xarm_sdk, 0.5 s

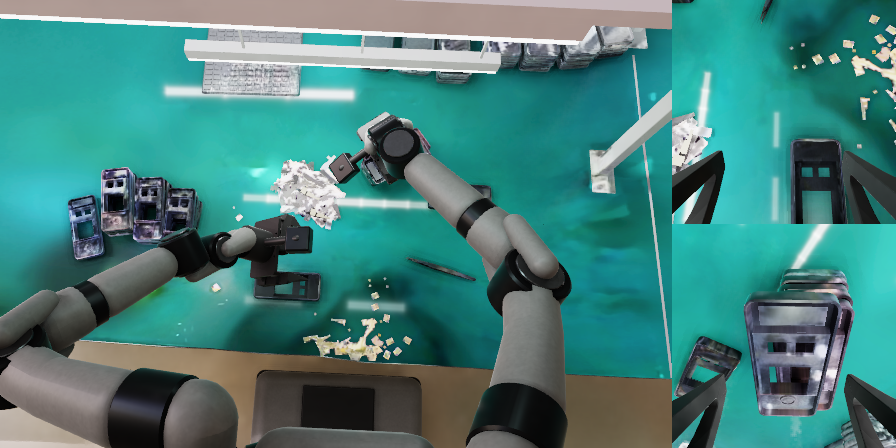R 557 -62 105, 11 -19 -98, 84 54 -1, 75. L 348 93 106, 3 -69 -73, -100 -2 -2, 75. Camera 76 19 1169, 31 1 -95, 7 -100 1
right.set_servo_cartesian([557.4, -61.6, 105.4, -179.6, 12.5, 123.1])
right.set_gripper_position(710)
left.set_servo_cartesian([347.9, 92.9, 105.9, -178.4, -43.4, -90.0])
left.set_gripper_position(709)

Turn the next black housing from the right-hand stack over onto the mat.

right.set_servo_cartesian([554.2, -48.2, 82.1, -179.6, 12.5, 122.9])
right.set_gripper_position(722)
left.set_servo_cartesian([348.1, 92.7, 105.9, -178.4, -43.4, -90.0])
left.set_gripper_position(715)
